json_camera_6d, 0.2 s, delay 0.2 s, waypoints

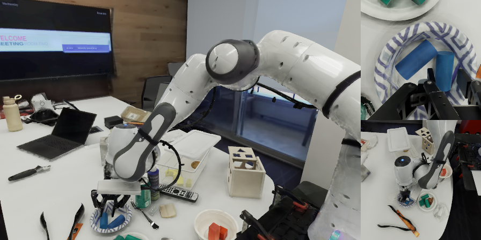R -269 343 795, -25 94 22, -91 -15 -38, 36. Camera 649, 2 -94 -33
{"arm": {"position": [-0.269, 0.343, 0.795], "rotation": [0.326, 0.293, -0.899, -0.912, -0.151, -0.381], "gripper": 0.036}}

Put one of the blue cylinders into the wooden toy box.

{"arm": {"position": [-0.283, 0.364, 0.805], "rotation": [0.309, 0.318, -0.896, -0.908, -0.181, -0.378], "gripper": 0.036}}
